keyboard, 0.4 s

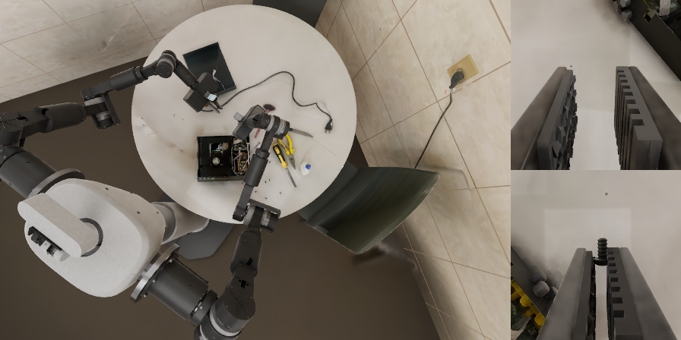R -61 1259 350, -30 93 22, 59 0 81, 5. L -161 1248 411, 57 68 -46, -52 -14 -84, 15. Camera 1338, 0 99 12, 100 0 0

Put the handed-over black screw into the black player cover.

R> x3 L> d43 r6 s40 k4 e5 l14 x1
